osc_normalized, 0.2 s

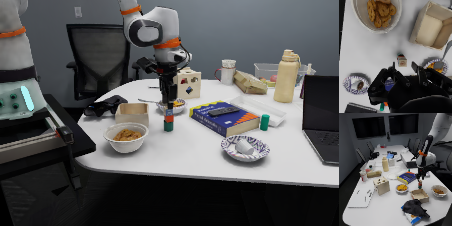R 463 -172 110, 1 0 -100, 29 96 0, 61. Camera -61 -921 449, 54 75 -38, 82 -58 0

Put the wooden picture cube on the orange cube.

[0.003, 0.000, 0.160, -0.007, 0.002, -0.003, -1.00]
